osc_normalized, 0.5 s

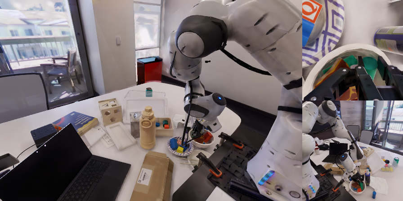R 385 -154 60, 36 -21 -91, 50 -77 38, 28. Camera 44 530 667, 65 -60 -48, -67 -74 1

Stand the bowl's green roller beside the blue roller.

[-0.015, 0.001, 0.191, -0.005, 0.003, -0.004, 1.00]
